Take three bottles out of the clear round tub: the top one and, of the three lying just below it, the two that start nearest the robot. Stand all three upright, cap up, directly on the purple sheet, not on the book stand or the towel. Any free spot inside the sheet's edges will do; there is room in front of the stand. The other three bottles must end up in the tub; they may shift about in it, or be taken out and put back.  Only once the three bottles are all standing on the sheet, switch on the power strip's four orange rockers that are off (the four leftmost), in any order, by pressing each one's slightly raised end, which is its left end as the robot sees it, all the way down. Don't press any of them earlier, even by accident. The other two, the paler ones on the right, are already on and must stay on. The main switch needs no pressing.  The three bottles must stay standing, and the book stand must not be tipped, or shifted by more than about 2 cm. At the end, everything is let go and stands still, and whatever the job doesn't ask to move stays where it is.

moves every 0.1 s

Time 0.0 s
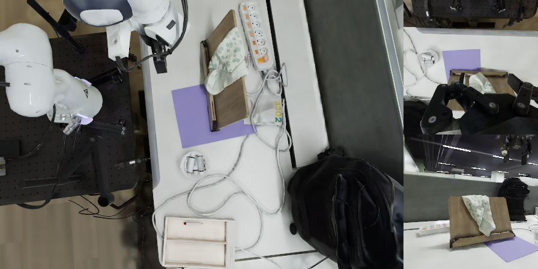C583 R472673328498600496487504599088e355589313

R503510490498507498460
R507519479496515496460
R510528470494521494460
R511534464492524493460
R511535464491525492469
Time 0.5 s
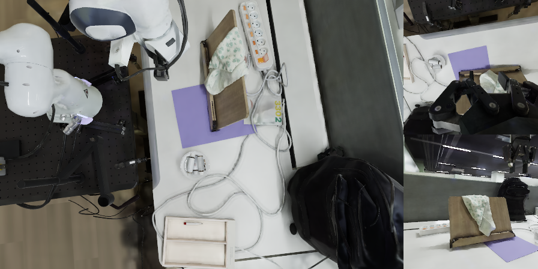C583 R475680320502600491506509599051e357588315

R511535464491525492478
R511534465491526492488
R511533464491526492500
R512533464491526492500
R512533465491525492500
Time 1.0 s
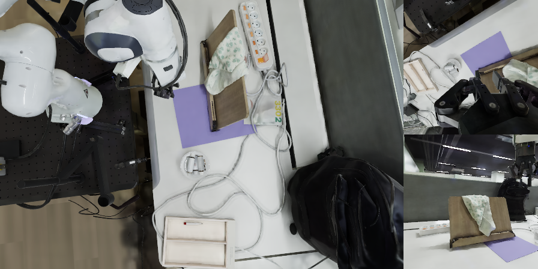C583 R478692307506598480539516591033e362587320

R512533465492525493500
R512534465492525493500
R513534465492526493500
R513534465492526492500
R513534466492525492500
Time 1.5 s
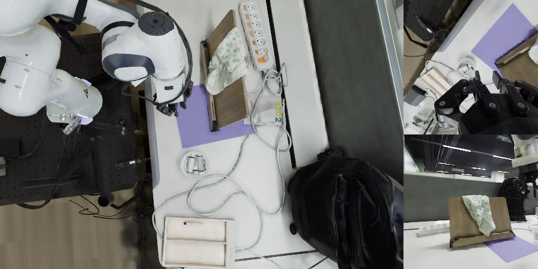C583 R482704294506595468567520571033e375585323

R513534467492525492500
R513534467493525493500
R515534467493525493500
R518533467493525492500
R520534467493525492500
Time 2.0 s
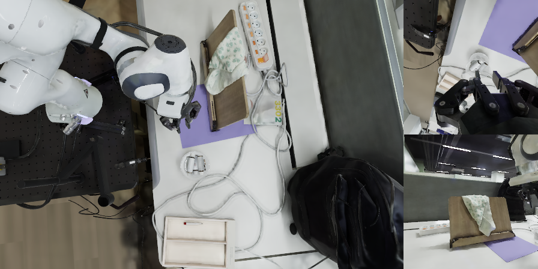C583 R485716280502590456587520545033e391585319

R520535467494525492500
R520536468494526492500
R519536467494526492500
R518536465493526493500
R514536465493525494500
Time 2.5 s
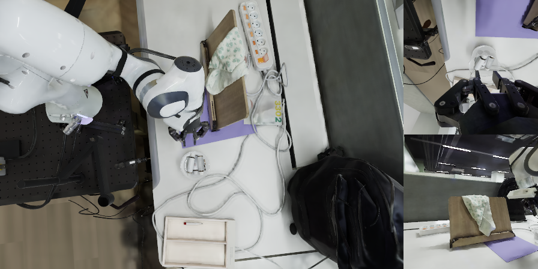C583 R489728269496587450598512514033e408589309

R511535467493523494500
R509531472494519495500
R506527477494515496500
R504521482495512497500
R503517485495510498500
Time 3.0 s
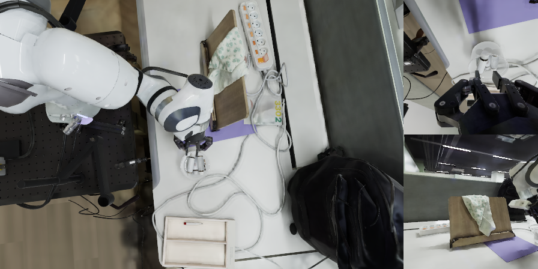C583 R490740261490585448599507492033e420595300

R502513488495508499500
R502510489495506499500
R502508491496505499500
R502507491496505499500
R501506490496505499500
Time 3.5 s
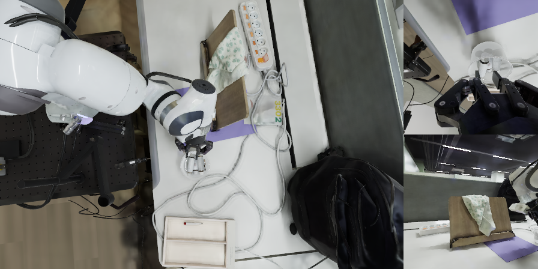C583 R490744259487584447599505484033e424598298

R501507490496505499500
R501505492496503499500
R501502493496502500500
R502500495497501500500
R502498495497501500500
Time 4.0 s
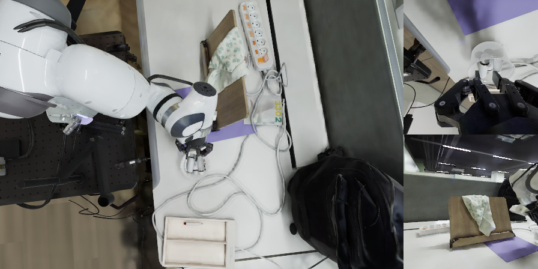C583 R490746258486584447598504481033e426599297

R502498495497500500500
R501498496497500500500
R501498497
R500499498
hold
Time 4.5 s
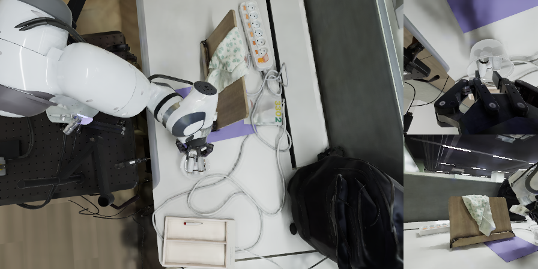C583 R491745257486582445598503481033e426599298

hold
hold
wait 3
R499507495
R498513491
R498518489
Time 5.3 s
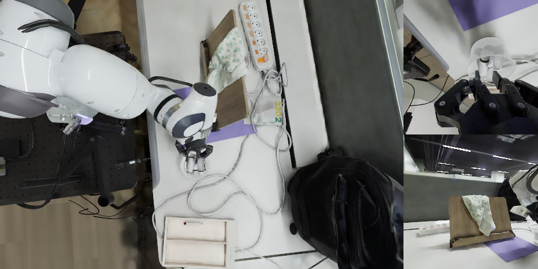C583 R490747255486581444598504481034e427600297

R499519490
R501516494
R502514496
R503512498503500499500
R503511498503500498500
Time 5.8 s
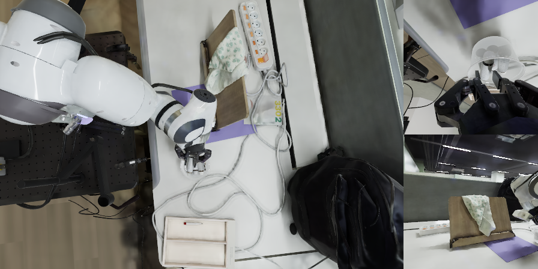C583 R489751252485581443598505480034e430603295

R503511498503499498500
R502511497502499498500
R501510498
R502508500503500498500
R503506501503500498500
